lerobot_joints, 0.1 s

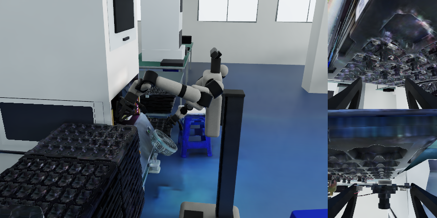R joints 40 97 -2 -130 -110 10 -22, 340 -310 -139, 74 4 -67, -5 100 1, 68. L joints 34 108 74 -83 -24 -66 -63, 453 534 265, 48 33 -81, -57 82 0, 55. Camera 66 1790 782, 13 -93 -34, -99 -13 0
{"right_j1.pos": 39.9, "right_j2.pos": 96.6, "right_j3.pos": -2.4, "right_j4.pos": -129.8, "right_j5.pos": -109.8, "right_j6.pos": 9.7, "right_j7.pos": -22.0, "right_grip.pos": 76, "left_j1.pos": 34.4, "left_j2.pos": 107.7, "left_j3.pos": 74.0, "left_j4.pos": -83.3, "left_j5.pos": -23.8, "left_j6.pos": -66.1, "left_j7.pos": -62.6, "left_grip.pos": 61}

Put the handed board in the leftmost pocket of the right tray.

{"right_j1.pos": 39.9, "right_j2.pos": 96.2, "right_j3.pos": -2.3, "right_j4.pos": -129.6, "right_j5.pos": -110.1, "right_j6.pos": 9.5, "right_j7.pos": -21.9, "right_grip.pos": 58, "left_j1.pos": 34.4, "left_j2.pos": 107.7, "left_j3.pos": 74.0, "left_j4.pos": -83.3, "left_j5.pos": -23.8, "left_j6.pos": -66.1, "left_j7.pos": -62.6, "left_grip.pos": 62}
